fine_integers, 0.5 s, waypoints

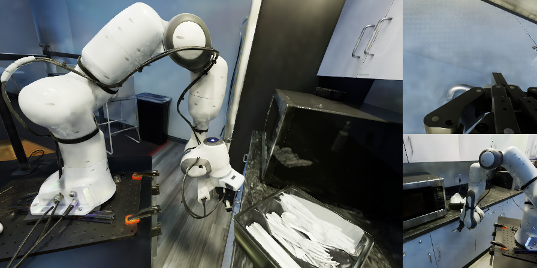R 517 -69 -130, 34 -8 -94, 25 97 1, 0. Camera 190 -509 431, 31 87 -39, 95 -28 12
51723,-6933,-12952,3534,27689,-542,0

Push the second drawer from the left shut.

52616,-7055,-12374,3261,27249,-628,0
